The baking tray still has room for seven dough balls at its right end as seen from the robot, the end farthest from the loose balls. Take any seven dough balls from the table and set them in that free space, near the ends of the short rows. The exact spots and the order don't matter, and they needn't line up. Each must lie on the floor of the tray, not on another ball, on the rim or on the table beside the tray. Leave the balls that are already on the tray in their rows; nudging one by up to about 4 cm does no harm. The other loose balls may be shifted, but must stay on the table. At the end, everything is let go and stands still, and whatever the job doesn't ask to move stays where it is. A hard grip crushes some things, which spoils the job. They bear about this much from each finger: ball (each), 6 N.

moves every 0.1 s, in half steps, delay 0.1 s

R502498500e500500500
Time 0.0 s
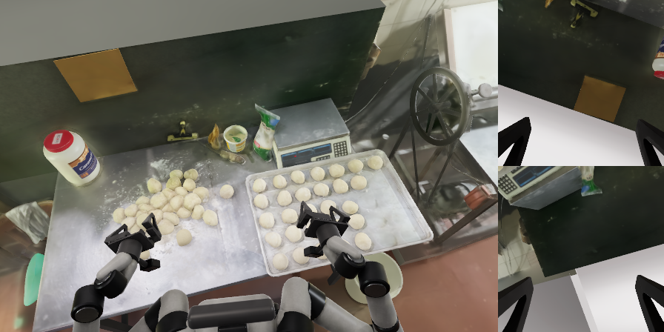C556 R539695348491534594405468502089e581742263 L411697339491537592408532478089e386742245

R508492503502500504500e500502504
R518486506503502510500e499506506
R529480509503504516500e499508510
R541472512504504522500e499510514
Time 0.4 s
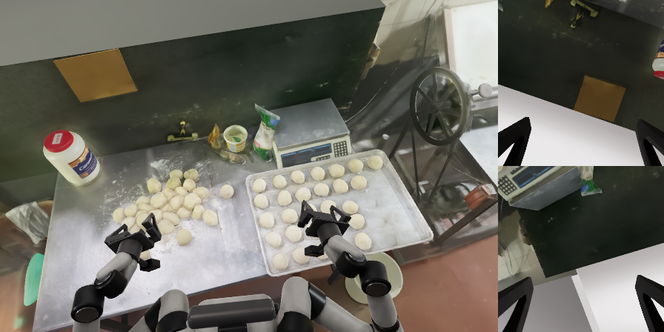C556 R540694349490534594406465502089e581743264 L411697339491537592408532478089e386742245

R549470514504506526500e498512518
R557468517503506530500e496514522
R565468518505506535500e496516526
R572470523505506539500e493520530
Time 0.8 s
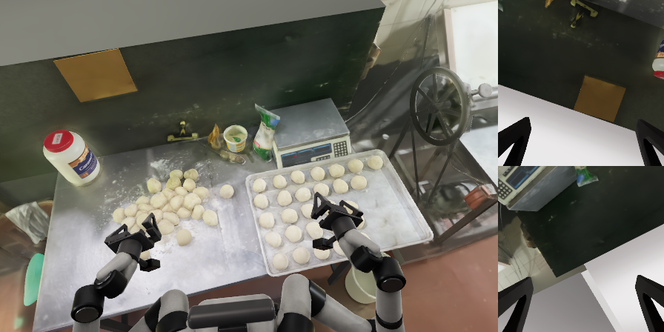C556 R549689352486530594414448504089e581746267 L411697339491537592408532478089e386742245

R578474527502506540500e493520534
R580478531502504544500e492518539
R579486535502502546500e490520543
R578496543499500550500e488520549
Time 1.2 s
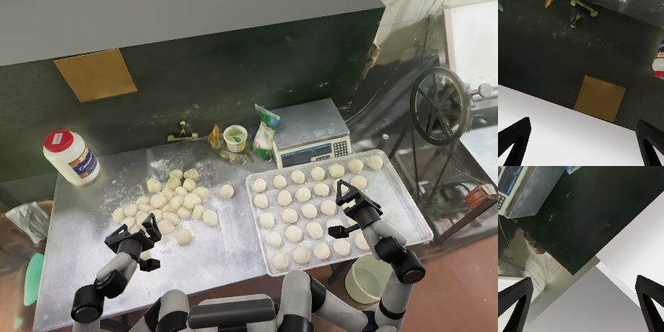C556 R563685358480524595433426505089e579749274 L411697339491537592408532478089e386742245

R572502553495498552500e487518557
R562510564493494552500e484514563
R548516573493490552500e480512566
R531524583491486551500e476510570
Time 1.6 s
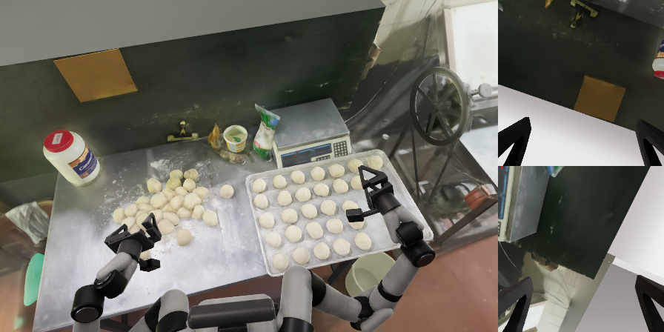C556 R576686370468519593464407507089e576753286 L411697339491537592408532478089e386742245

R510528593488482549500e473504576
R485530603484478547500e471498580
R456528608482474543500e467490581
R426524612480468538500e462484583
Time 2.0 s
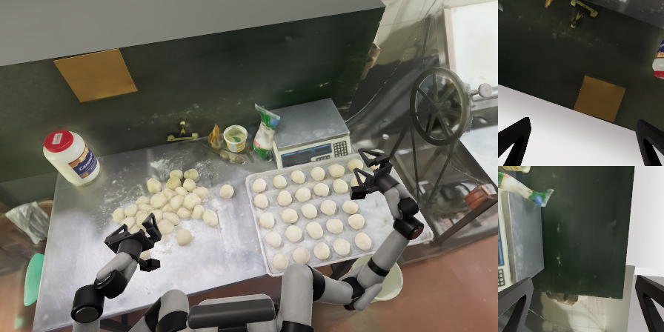C556 R575693390449515585496401515089e571754300 L411697339491537592408532478089e386742245

R396520611477464534500e458476585
R366512604475462528500e452468584
R339504594476458520500e448462582
R316500580475456512500e445452579
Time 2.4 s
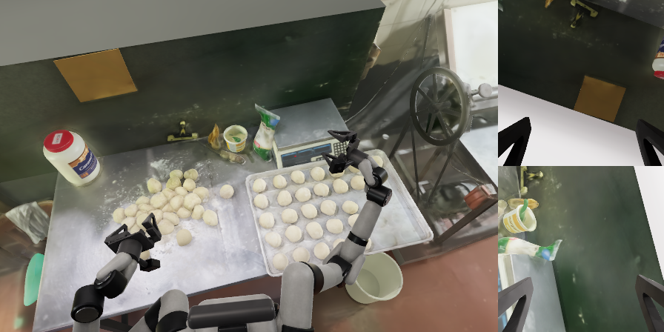C556 R555698410429514569511405531089e563750315 L411697339491537592408532478089e386742245

R296496562473454506500e441446575
R280492538474454498500e438440569
R272494514475454490500e436436561
R270498489478454482500e433430554
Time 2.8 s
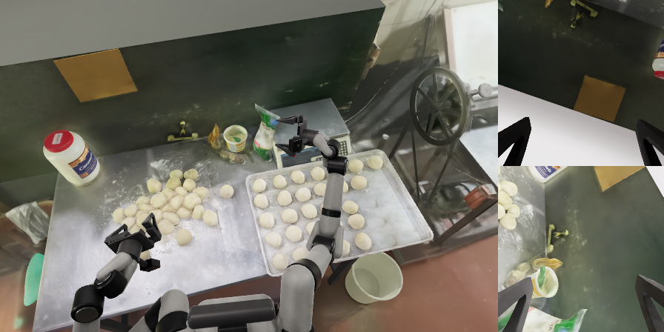C556 R508700423409523534499415553089e550739331 L411697339491537592408532478089e386742245

R278506470480456474500e432428546
R288514451483460468500e430426538
R303524434485464463500e431426528
R322536424490466457500e432428520
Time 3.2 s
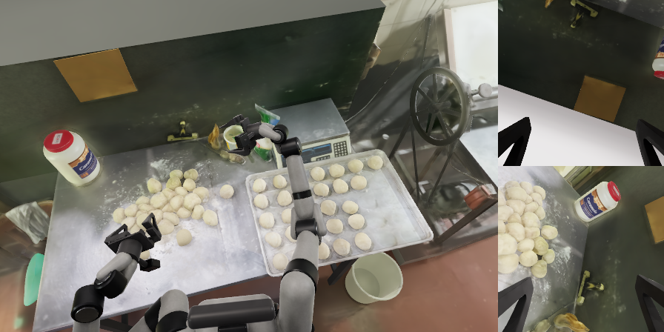C556 R462704415410543501466427560089e537725339 L411697339491537592408532478089e386742245

R347546420492470453500e432428514
R371554418496476451500e437432506
R395560422500480452500e440436499
R420566431502484452500e442440495
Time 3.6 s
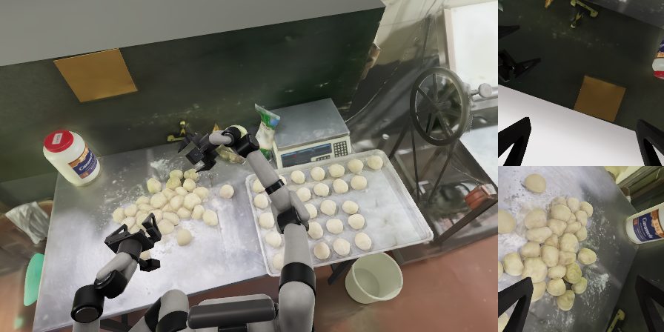C556 R432715398430569482434447552089e523712342 L411697339491537592408532478089e386742245

R441568438505488450500e445444491
R461566448508490451500e447448487
R474558457510492455500e451452484
R489554469512496459500e457458484
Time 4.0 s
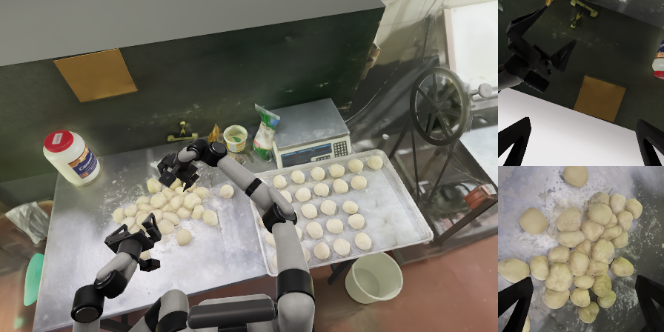C556 R420729385459589479415471544089e513701340 L411697339491537592408532478089e386742245

R500548480514498461500e463464483
R507542489513500465500e465470483
R511534493511500469500e469474483
R512526497510500473500e475478486
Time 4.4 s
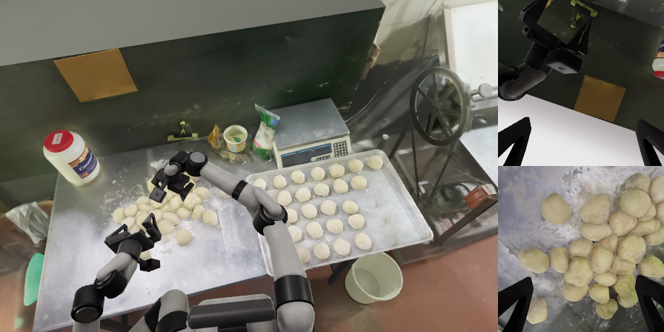C556 R419739380483598486409490540089e506695337 L411697339491537592408532478089e386742245

R512520501510502479500e481482488
R512514503507502485500e489488491
R512508505505502490500e494492495
R511506507503502494500e498496498
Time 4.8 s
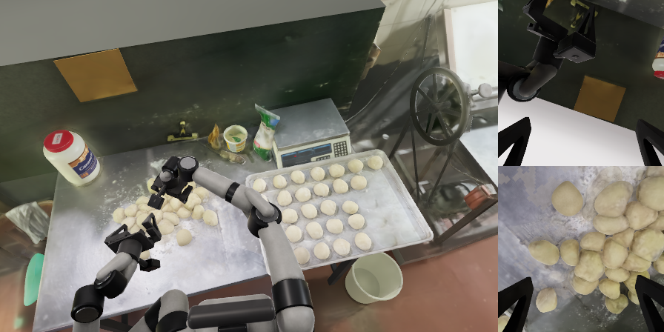C556 R420743379494599491408498539089e502692335 L411697339491537592408532478089e386742245

R507504507
R507502507
R506502505
R506502505
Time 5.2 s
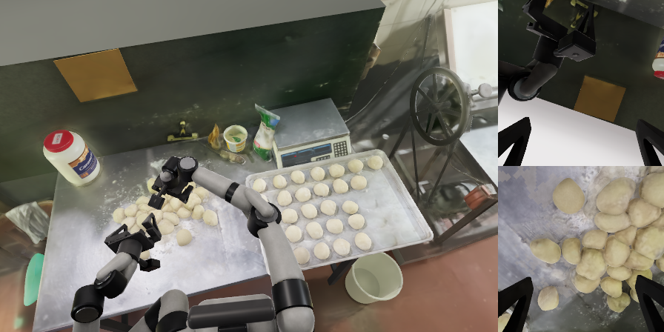C556 R420743380495600492408499540089e501692335 L411697339491537592408532478089e386742245

R506502503
R504502502
hold
hold
hold
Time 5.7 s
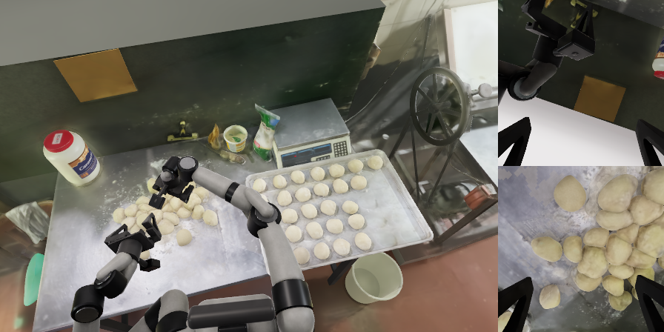C556 R421744380496600492408500540089e501692335 L411697339491537592408532478089e386742245

hold
R507506507500502500485
R517514514502504500485
R537534529504508502493
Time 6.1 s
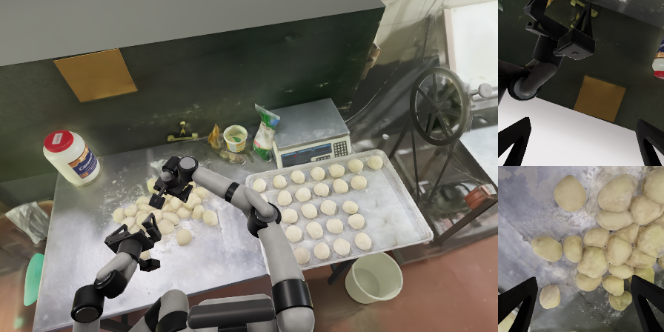C556 R422744381497600492409500540077e502692335 L411697339491537592408532478089e386742245

R554548547504510504500e532498503
R576568565504516504500e536504505
R589574576506518505500
R593576581508520505500
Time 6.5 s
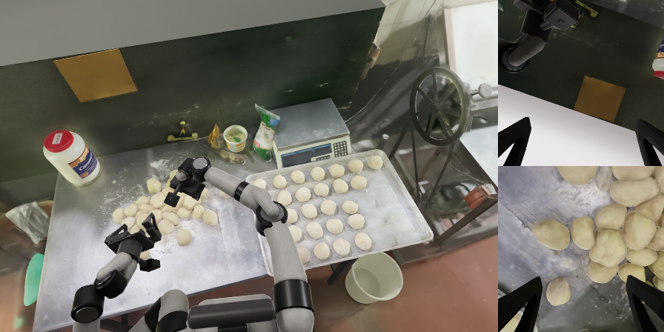C556 R433755390496600496412498547073e507693336 L411697339491537592408532478089e386742245

R601590581506520503500
R594586575506518503500
R586580570506516505500
R565566554506512505500
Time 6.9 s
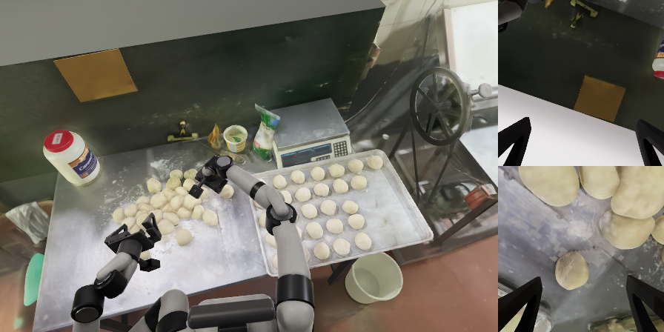C556 R452770407495600503418495558073e514699338 L411697339491537592408532478089e386742245

R550552543504512504500
R525526530501508506500
R510516519501504506500
R490504505501500506500
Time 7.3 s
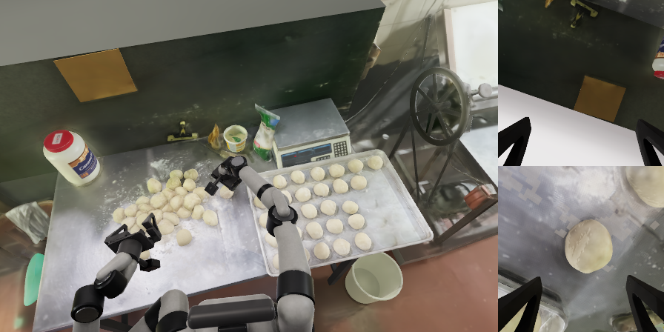C556 R465780415497600505423494563073e515704339 L411697339491537592408532478089e386742245

R486502501499500506500
R490498501499500506500
R492498501
R492500499
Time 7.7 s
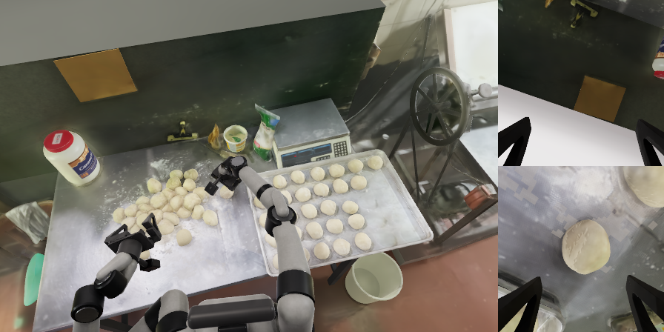C556 R464780415496600506423494563073e514704339 L411697339491537592408532478089e386742245

R492500501
R494500501
R496498502
hold
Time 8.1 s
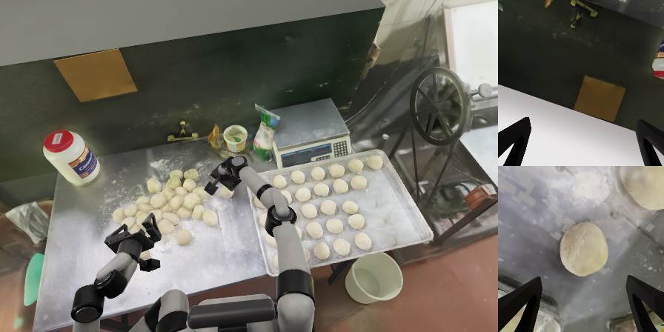C556 R463780415495600505423493563073e514705339 L411697339491537592408532478089e386742245

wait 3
R500514502504500498500
R500528502507500495500
R500556502511500489500
R498578502513500485500
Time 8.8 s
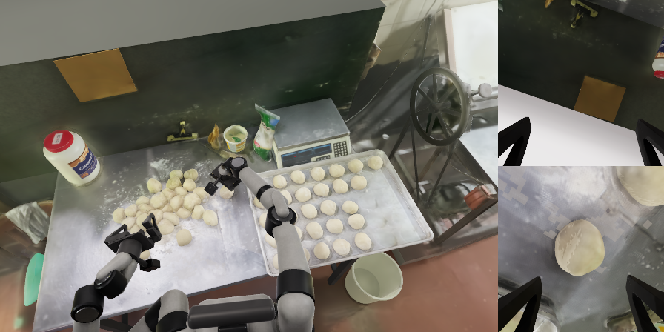C556 R463783417495599509423490563073e514706339 L411697339491537592408532478089e386742245

R496574500507500491500
R502560500
R500538502500500500488
R494522499500498500488
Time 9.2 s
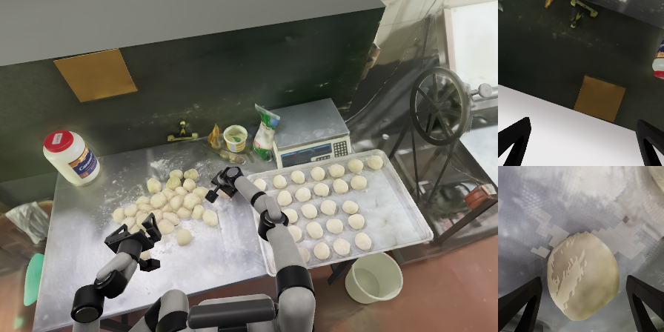C556 R463796418501599514423491563070e509712339 L411697339491537592408532478089e386742245

R492508497500498500494
R496502498
hold
hold
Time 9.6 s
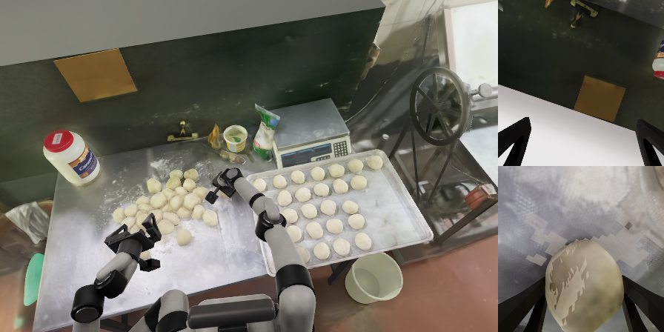C556 R463798418500599514423491563061e507713339 L411697339491537592408532478089e386742245

R500500500500500500495
R500498500500500500495
hold
hold
hold
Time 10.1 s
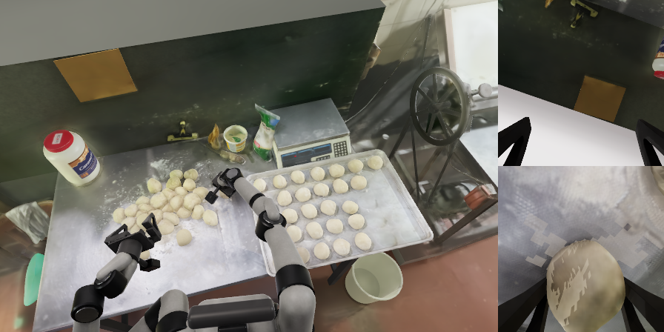C556 R462798418500599514423491563058e507713339 L411697339491537592408532478089e386742245

hold
R500500500500500500506
R500500500500500500506
R500500500500500500495
R500500500500500500492
R500500500500500500495
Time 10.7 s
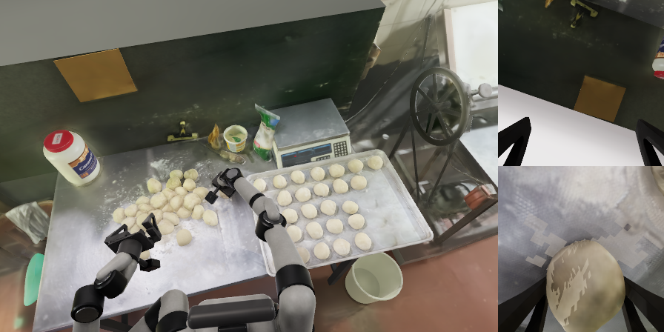C556 R462798418500599514423491563058e507713339 L411697339491537592408532478089e386742245

hold
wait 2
R500494500
R500488498
R500468500
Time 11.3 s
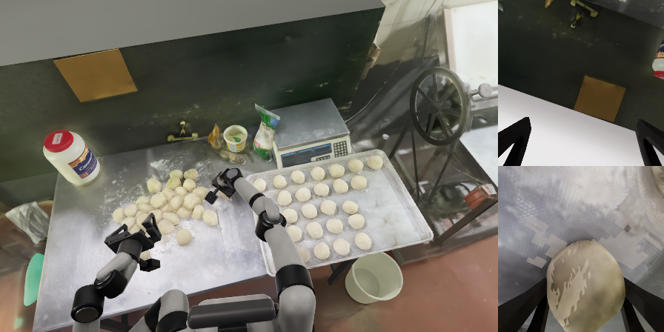C556 R462798417500599514423491563057e507713339 L411697339491537592408532478089e386742245

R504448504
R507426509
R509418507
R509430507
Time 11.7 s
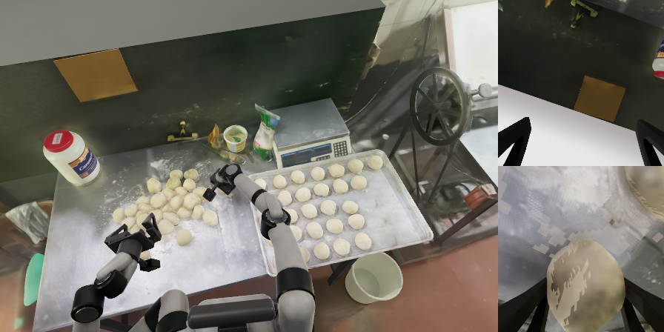C556 R461790417498599513422490562057e511709339 L411697339491537592408532478089e386742245

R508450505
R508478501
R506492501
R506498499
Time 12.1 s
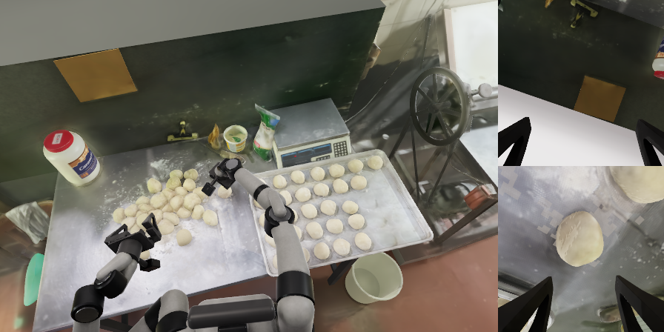C556 R461780418498599514422490562054e513703339 L411697339491537592408532478089e386742245

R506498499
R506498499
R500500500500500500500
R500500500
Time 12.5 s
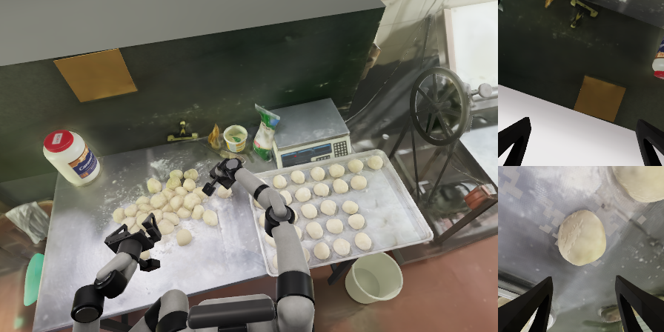C556 R462780417499599514422490562054e513703339 L411697339491537592408532478089e386742245

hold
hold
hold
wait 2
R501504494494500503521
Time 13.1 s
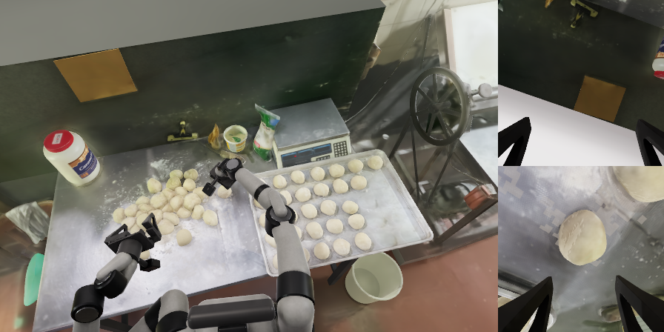C556 R462780417499599514422490562054e514703339 L411697339491537592408532478089e386742245

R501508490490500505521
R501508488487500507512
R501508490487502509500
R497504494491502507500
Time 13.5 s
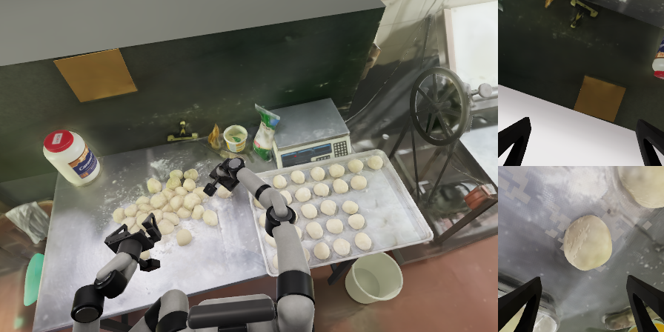C556 R462781416496600509422492562074e514704339 L411697339491537592408532478089e386742245

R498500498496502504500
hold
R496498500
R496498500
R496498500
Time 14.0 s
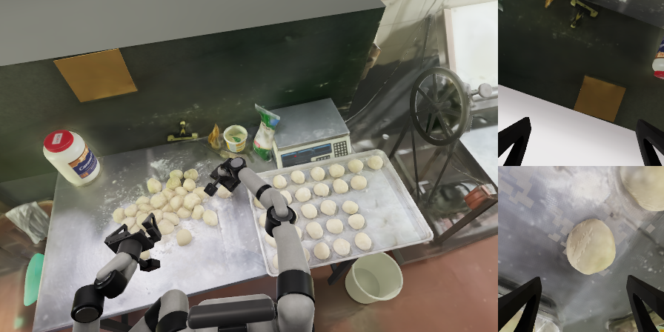C556 R463781415495600507423492563074e514705339 L411697339491537592408532478089e386742245

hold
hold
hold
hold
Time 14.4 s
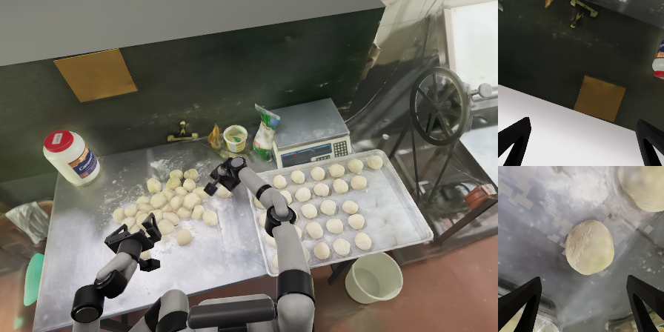C556 R462781415494600506423492563074e514705339 L411697339491537592408532478089e386742245

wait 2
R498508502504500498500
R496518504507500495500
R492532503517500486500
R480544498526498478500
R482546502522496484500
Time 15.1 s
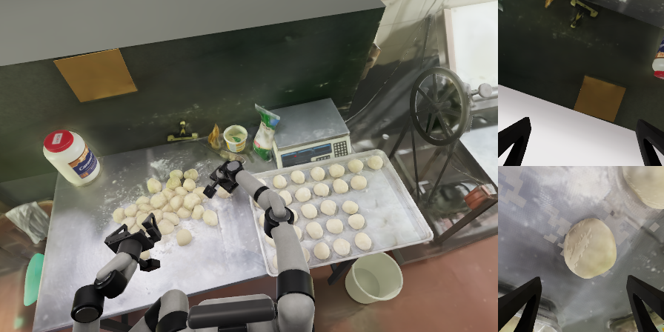C556 R462786416501599513424493564074e512706339 L411697339491537592408532478089e386742245

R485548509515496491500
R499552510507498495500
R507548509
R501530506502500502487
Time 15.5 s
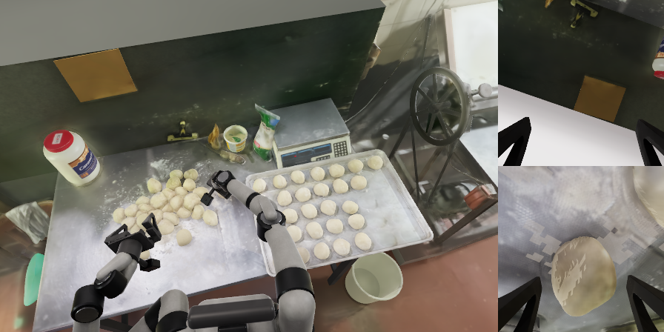C556 R460795417508598521422493562074e507710338 L411697339491537592408532478089e386742245

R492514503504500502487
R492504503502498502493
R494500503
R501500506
